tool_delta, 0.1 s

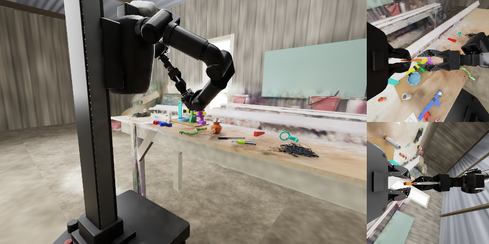R 16 27 1315, -9 -23 97, 84 -54 -5, 28. L 10 12 1354, 55 83 -7, -83 55 5, 5. Camera 258, 0 18 98, 100 0 0

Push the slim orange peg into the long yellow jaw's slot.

R492500500500515499501 L500500500500500500495
